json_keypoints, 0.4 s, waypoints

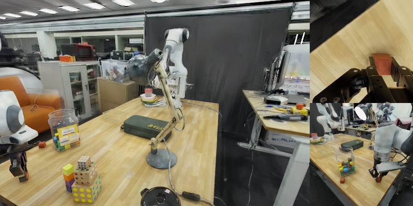R 333 204 20, 0 0 -100, 49 87 0, 26. Camera 155 -488 490, 83 46 -30, 49 -87 2
{"arm": {"points": [333.3, 203.7, 139.7, 321.8, 183.5, 19.8, 344.1, 223.6, 19.7]}}

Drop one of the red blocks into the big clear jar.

{"arm": {"points": [341.8, 206.9, 190.4, 336.2, 198.1, 70.4, 345.8, 215.6, 70.3]}}
